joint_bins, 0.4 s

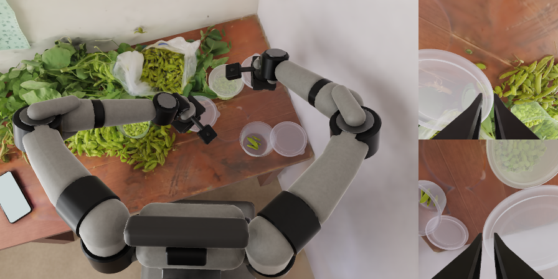R joints -80 37 -91 -83 20 31 -54, 467 -179 152, -1 0 -100, 100 1 -1, 13. L joints -70 38 -91 -112 -15 26 -63, 347 42 118, -1 2 -100, -72 69 2, 13. Camera -27 -28 1186, 29 0 -96, 3 -100 1

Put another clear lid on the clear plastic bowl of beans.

124 137 121 109 134 135 138 0 126 142 125 122 130 128 132 0
